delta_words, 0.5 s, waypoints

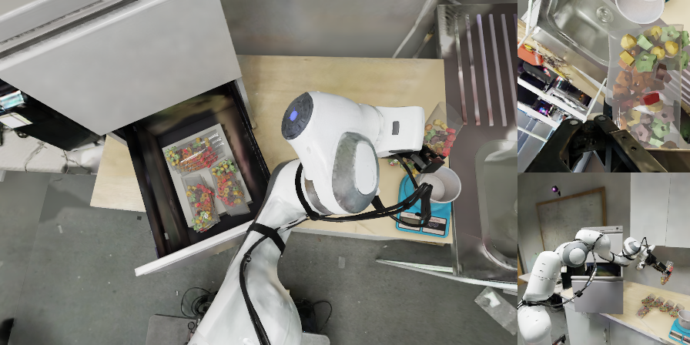R 279 581 190, 79 61 5, -36 39 85, 61. Camera 952, -11 96 25, 99 11 0

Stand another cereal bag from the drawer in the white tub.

R right 156 down 106 near 14 tipaway 26 cw 7 tipright 4 close 1
